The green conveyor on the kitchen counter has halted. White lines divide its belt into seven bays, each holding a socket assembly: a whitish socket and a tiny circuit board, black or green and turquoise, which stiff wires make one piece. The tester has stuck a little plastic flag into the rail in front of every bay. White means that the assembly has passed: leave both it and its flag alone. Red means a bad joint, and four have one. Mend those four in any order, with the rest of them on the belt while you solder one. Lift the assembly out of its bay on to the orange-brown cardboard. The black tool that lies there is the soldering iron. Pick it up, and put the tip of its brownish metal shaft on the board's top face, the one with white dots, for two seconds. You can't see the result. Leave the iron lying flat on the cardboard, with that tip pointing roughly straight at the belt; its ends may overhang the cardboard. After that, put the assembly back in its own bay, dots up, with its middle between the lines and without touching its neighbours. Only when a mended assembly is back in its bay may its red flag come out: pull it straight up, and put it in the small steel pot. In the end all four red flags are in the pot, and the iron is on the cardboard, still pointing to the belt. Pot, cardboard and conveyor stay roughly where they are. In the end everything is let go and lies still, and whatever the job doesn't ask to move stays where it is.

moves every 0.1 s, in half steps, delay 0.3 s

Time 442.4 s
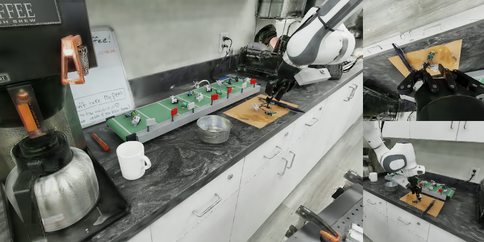C530 R592589445486595527409499459047e631459341

R494500503
R496500501
hold
hold
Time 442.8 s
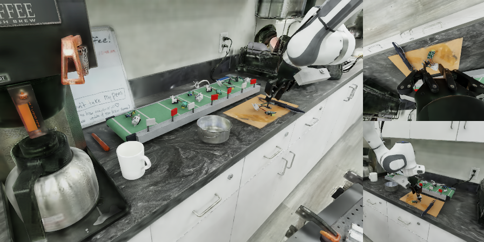C530 R592588446486595529408499460047e631459341

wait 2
R502518498500502498500
R503536493500506498500
R505560491500508500500
R505576491498510500500
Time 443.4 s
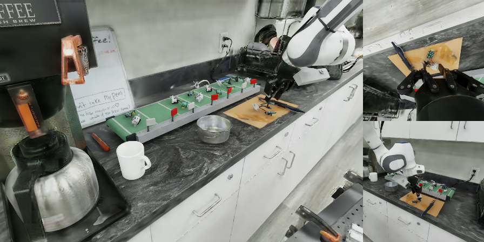C530 R591589446487595530408500460047e631460342

R506576497498508500500
R503566504
R501544508
R499526510
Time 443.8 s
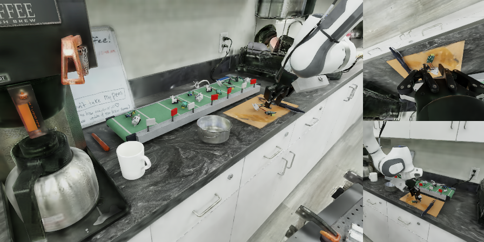C530 R592596443488595530407500463047e631461345

R499512510
R500506512
R502504512
R502504512
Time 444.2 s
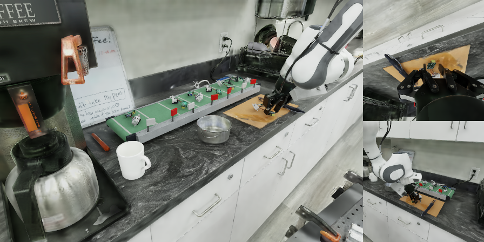C530 R592601443488595530407500464047e630463350

R502504512500500500460
R499506508500500500460
R499506506500498500460
R498504502500498500467
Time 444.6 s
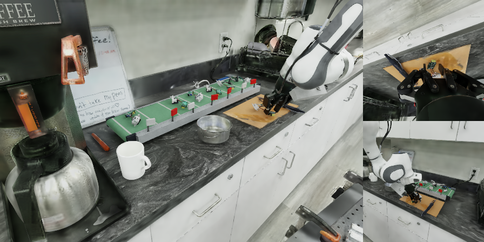C530 R592601444489595530406500465043e630463350

R498502500500498500476
R500502500500498500476
R500502500500498500476
hold
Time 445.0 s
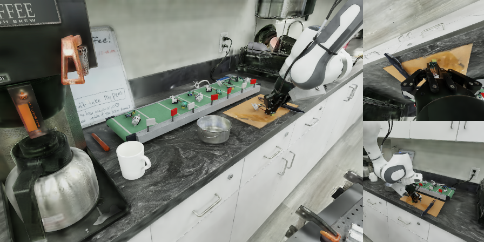C530 R592602444488595530406500465024e630463351

hold
hold
hold
hold
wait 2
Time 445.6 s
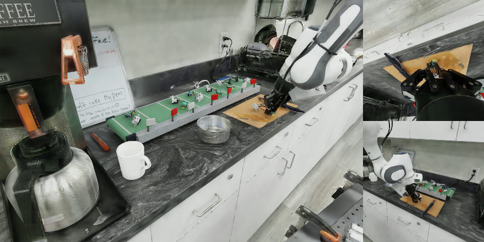C530 R592602444488595530407500464024e630463351

hold
R500472498
R500442498
R493388497
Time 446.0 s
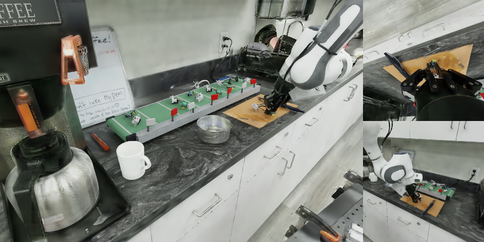C530 R592602444488595530407500464024e630463351

R491340493
R453328481
R414336466500502498490
R374386454
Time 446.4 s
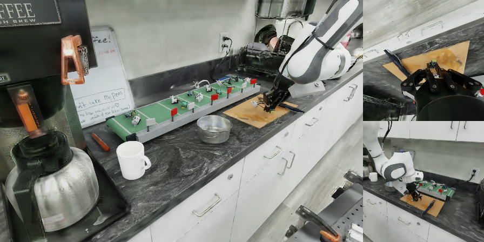C530 R590594446487595530407498464024e630461346

R347434450498508498490
R333470452497510496490
R332488460497510496490
R330494470499510496490
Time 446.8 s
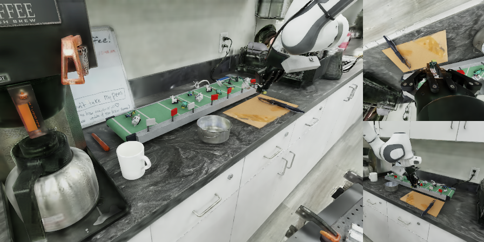C530 R569575441486594530407498462024e628458336

R331496480499510496490
R328496485499512496490
R326494487499512496490
R325494489499512496490
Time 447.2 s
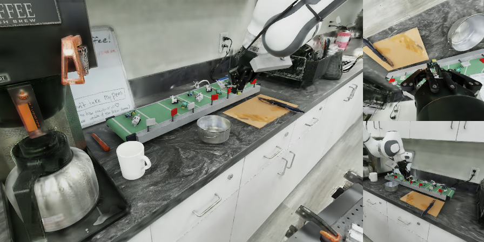C530 R542574434486594530407498463024e623461341

R323494491501512496490
R321494492503512495490
R321494494503512495490
R324500497505512495490
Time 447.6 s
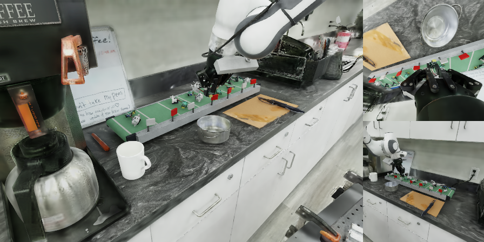C530 R518574429486595528407497464024e615466349

R324508501505512495490
R364540510507512495490
R401568516507512495490
R447576526507510495490
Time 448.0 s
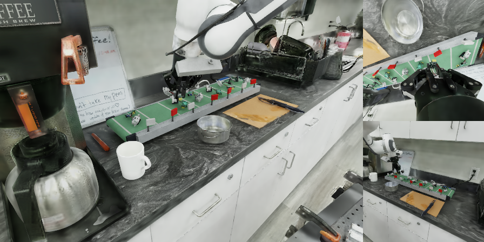C530 R488576423487595527406497465024e601478358

R478568529509510495490
R494540529510508497490
R498516525512508498490
R499498520512508498490
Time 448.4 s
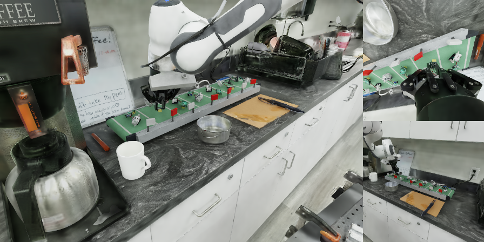C530 R479588423488596525406497466024e592487362

R499498520512506498490
R499496520512506498490
R499496520512506498490
R499496520512506498490
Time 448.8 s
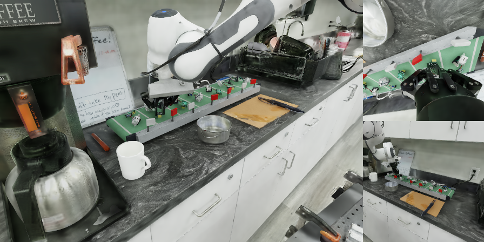C530 R479591423489596526406498467024e590490363

R501496520510506499490
R501496520510506499490
R501496520510506499490
R500496516510506499490
R501496510506504499490
R501496506
R502496502
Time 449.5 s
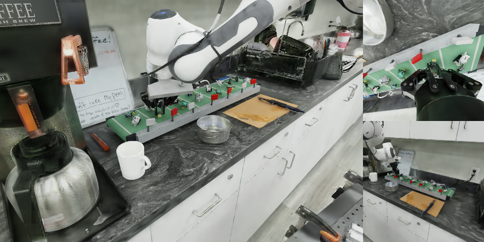C530 R478591425490595529405499468024e589490363

R502496500
R502496498
R501496496
R501496496
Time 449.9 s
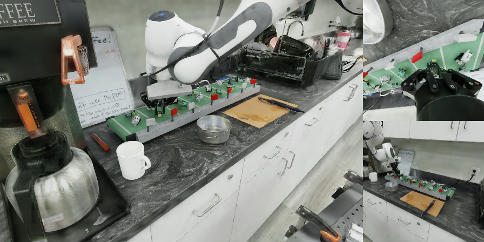C530 R478591426490595531405500470024e589490363

R501496496
R501496496
R501496496
R501496496
R501496496
R501496496
R501496496
R502496498
R502496498
R504496499
R504498499
R504500499
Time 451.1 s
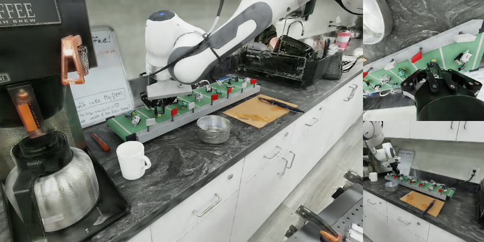C530 R478591426490595531405500469024e589490363

R504500499
R504502499
R504502499500500500522
R504500497500500500522
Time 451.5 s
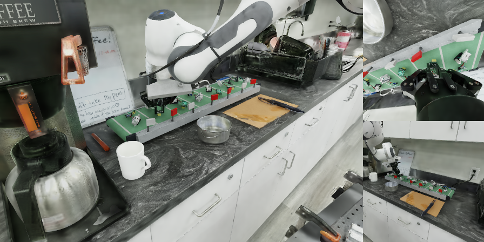C530 R478590426490595531405500469024e589490363

R504500497500500500522
R504500497500500500514
R504500497500500500505
hold
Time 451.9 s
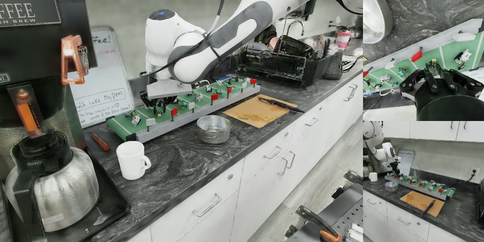C530 R478590426490595531405500469041e589490363

R502474498
R500446498
R509422493496480499507
R520412485491460495507
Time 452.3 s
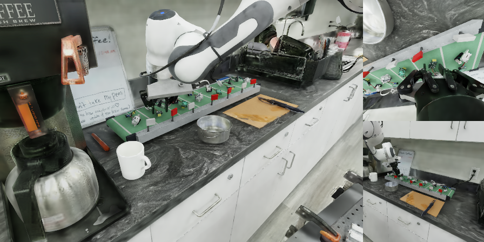C530 R478589426490594531405500469046e590489362

R537430478489440494505
R551454474489428492500
R560482469488422490500
R559498463488418490500
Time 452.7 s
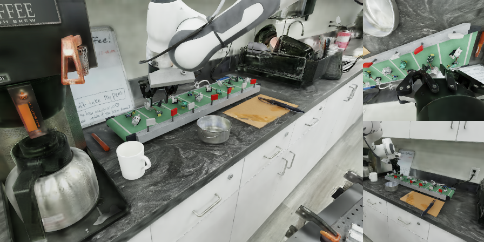C530 R480577424485595526412500452054e595484362

R553504464489428494500
R548504467491436495500
R529500478496458499500
R512496488498476502500
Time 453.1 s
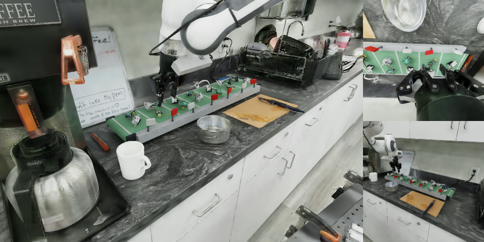C530 R490576420485598515435501424054e603479363

R499492494499486504500
R493492497499492504500
R490490503499494506500
R491490505499496506500
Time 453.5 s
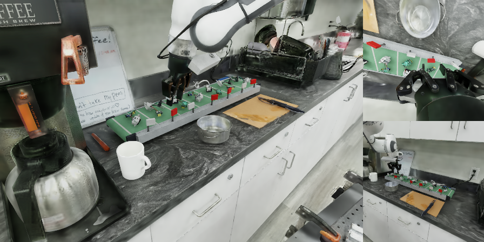C530 R493577417485598512445501416054e607477363

R493492507
R497494505
R496498503
hold
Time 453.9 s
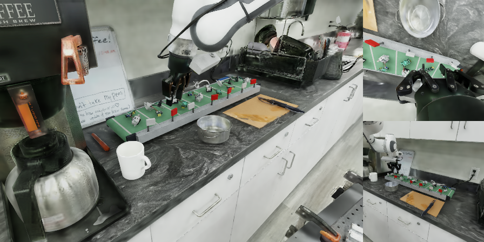C530 R493576417483598511447500415054e607477363

hold
hold
R500518500
R500534502500504500500
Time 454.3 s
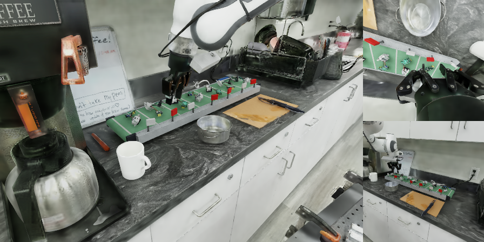C530 R492576417482598510447499415054e607477363

R502554502500506500500
R501568504500508500500
R497568505500508500500
R492562503500508500500
R489542506502506500500
R489526506504506497500
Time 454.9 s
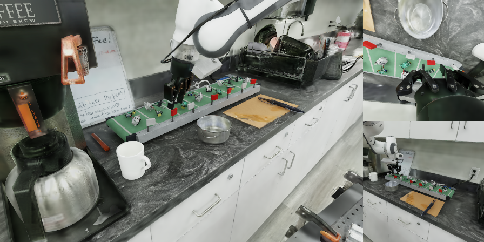C530 R494583417482598510447499415054e607477363

R489516508504504497500
R489510508504504499500
R489510510504504499460
R489510510504504499460
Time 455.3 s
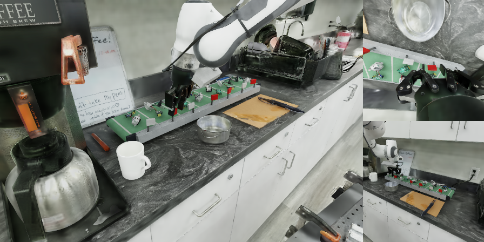C530 R494587417482598509446498416054e606479365

R489510510504504499460
R489508508502504500460
R491506505500502500470
R493506505500502500470
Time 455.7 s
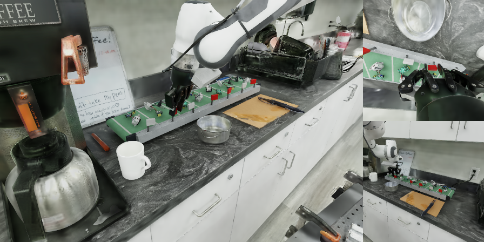C530 R494587417483598511445499416031e605479365

R495506505500500500470
R495506505
R495506505
R495506505
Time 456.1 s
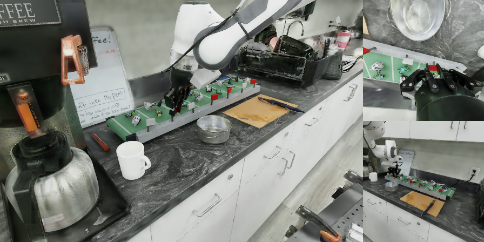C530 R493587417483598511444500417030e605479365

R495506505
R495506505
R495506505
R495506505
R495506507
R495506507
R495506505
R495506505
R495506507
R495482507
R495460507
R510418501497502494490
R525380494493504491490
R575386475483508478490
R627410455472510464490
R658456436461512451490
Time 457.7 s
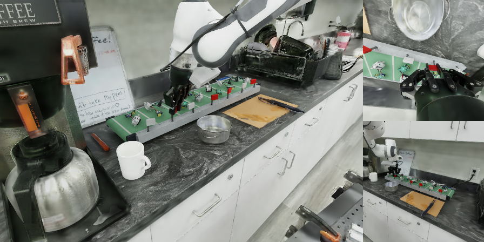C530 R493583417484598511443500418030e606478363

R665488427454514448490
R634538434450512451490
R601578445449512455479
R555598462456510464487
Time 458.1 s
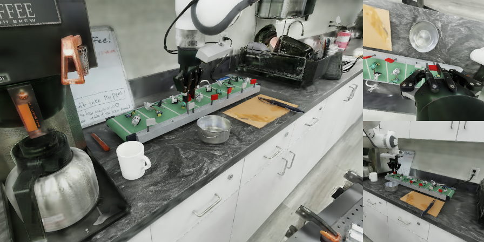C530 R512573412507600498436503423022e608474360

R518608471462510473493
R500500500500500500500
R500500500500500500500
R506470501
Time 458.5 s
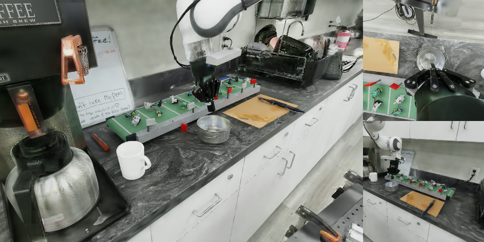C530 R526587407527594479432503427000e607478364

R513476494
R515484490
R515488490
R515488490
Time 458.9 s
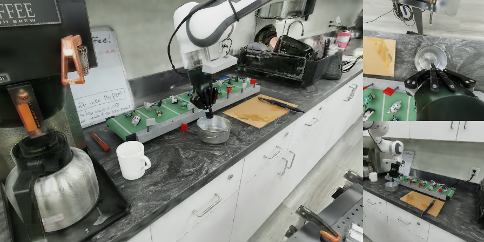C530 R524587409525595480432503427000e605481367

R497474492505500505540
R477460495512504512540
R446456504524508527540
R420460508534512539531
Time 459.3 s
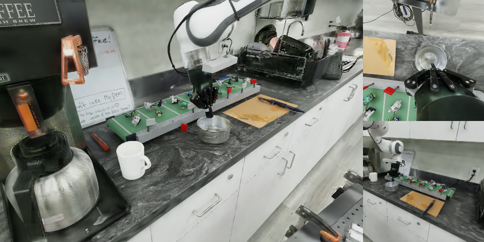C530 R524587409525595480432503427004e605480366

R412476507539514545522
R416490506541514545513
R436500505533510532500
R454504505524508523500
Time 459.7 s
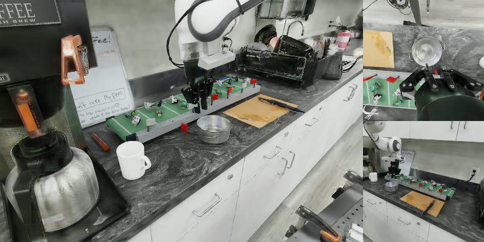C530 R510581413505600497427501432043e606476361

R476502503514504512500
R491500505507502507500
R501498504505502503500
R504498501
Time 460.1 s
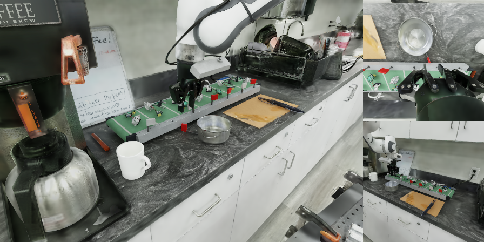C530 R502582413494599508424500435044e607474358

R504498499
R504498499
R504498499
R504498499
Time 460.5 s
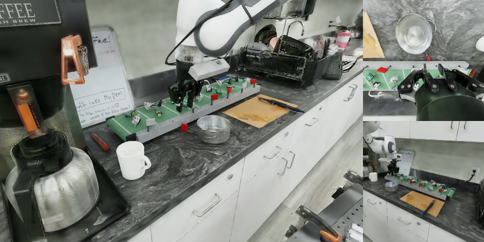C530 R502582414493599509424500435044e607474358

hold
hold
hold
hold
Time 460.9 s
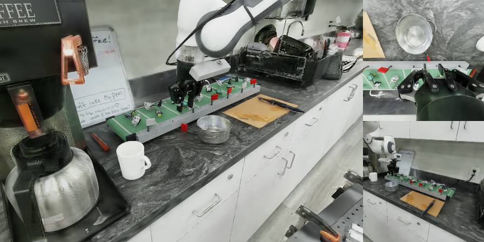C530 R502582413492599510424500435044e607473357

hold
R501520504500492502482
R501538506503486504482
R503568508503474506486
